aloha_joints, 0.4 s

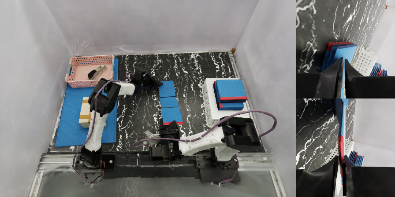R joints 91 86 41 -33 71 -10, 157 -93 126, 94 9 -33, 33 1 94, 8. L joints -29 132 80 18 17 -79, 473 -40 34, 57 -61 -54, 37 -40 84, 0. Camera -200 -12 960, 52 4 -85, 0 -100 -5
[-0.502, 2.302, 1.396, 0.308, 0.291, -1.384, 0.00, 1.583, 1.509, 0.709, -0.583, 1.231, -0.175, 0.09]

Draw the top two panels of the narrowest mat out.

[-0.502, 2.304, 1.407, 0.273, 0.291, -1.379, 0.00, 1.605, 1.609, 0.677, -0.576, 1.184, -0.067, 0.00]
